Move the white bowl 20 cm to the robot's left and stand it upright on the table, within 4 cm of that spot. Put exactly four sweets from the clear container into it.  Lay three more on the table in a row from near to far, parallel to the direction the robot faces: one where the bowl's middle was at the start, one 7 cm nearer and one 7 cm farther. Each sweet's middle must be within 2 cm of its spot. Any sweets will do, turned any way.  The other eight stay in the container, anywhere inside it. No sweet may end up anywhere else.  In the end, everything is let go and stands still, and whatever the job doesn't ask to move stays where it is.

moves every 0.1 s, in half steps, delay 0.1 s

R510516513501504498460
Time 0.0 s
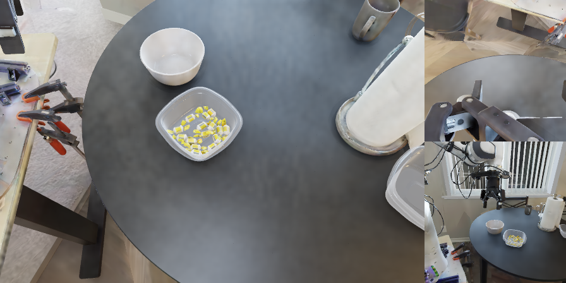C563 R437565324480595476460515590088e334474335

R521532525504506498460
R534548540511518493460
R541562551516526490461
R543568555520534488471
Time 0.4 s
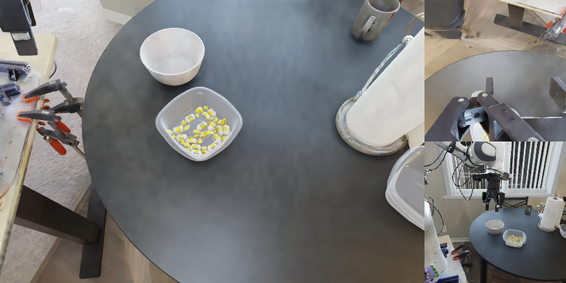C563 R440568327481596479463513592061e337474335

R543568555522538489481
R544566554523540488491
R545564552523540488500
R544564551524540486500
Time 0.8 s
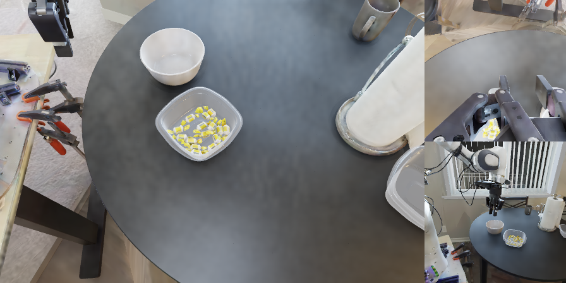C563 R446578335484598491479505598037e343472335

R544564551523540485500
R543564552523540485500
R543564552521540486500
R541564554523540488500
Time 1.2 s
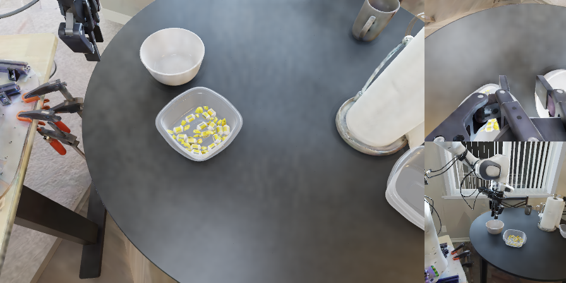C563 R453587343490599505497495600037e350472335

R541564551523540488500
R542564550523540488500
R541564548523540488500
R529546534515530491500
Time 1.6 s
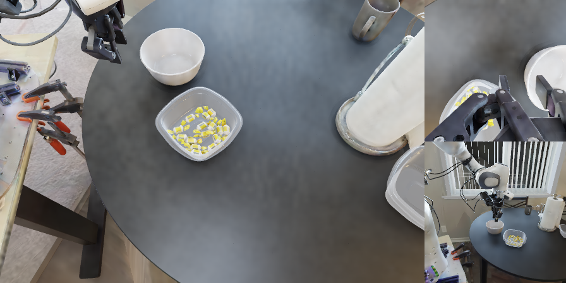C563 R459596351499598518514483597037e356472336

R527542530513528493500
R527536527512526492500
R527532527512524492500
R519528521509518495500
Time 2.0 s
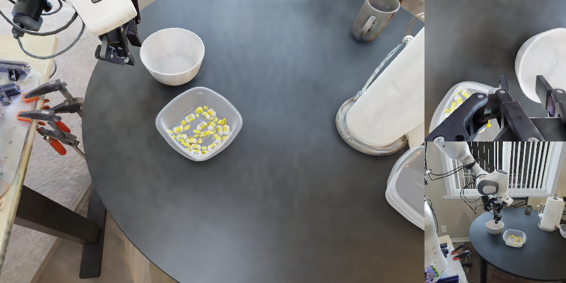C563 R463602356505597525526475593037e362472337

R516524515507512495500
R514522511505510497500
R515518510504506495500
R515518510504504495500
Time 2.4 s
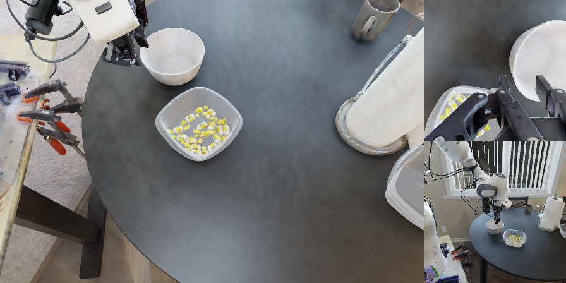C563 R465605359508596527532472590037e366472337

R515516510504504495500
R515516510
R517514508
R515510507
